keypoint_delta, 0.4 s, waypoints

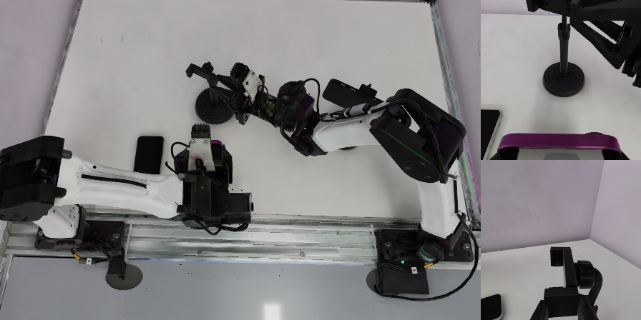R -52 697 461, -88 -1 47, 47 -7 88, 23. L -80 736 318, -1 44 90, 100 1 0, 72. Camera 886, -1 93 37, 100 1 0

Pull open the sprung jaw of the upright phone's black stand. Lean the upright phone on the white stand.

R500500500504499510495500491 L501501502489499500511500500
